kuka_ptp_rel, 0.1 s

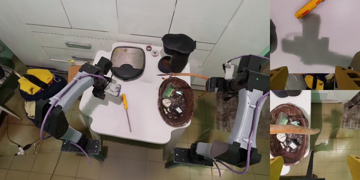R joints -14 78 98 -84 -6 -12, 273 -361 312, 44 0 -90, -1 -100 0, 93. L joints -22 87 74 -67 0 83, 279 199 166, 17 -7 -98, -95 25 -18, 64. Camera -138 8 965, 48 3 -88, 9 -100 1

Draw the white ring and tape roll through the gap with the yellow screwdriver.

L: PTP_REL {A1 -3.66, A2 3.88, A3 1.23, A4 0.85, A5 -1.36, A6 4.21}
L: GRIP(56.9)
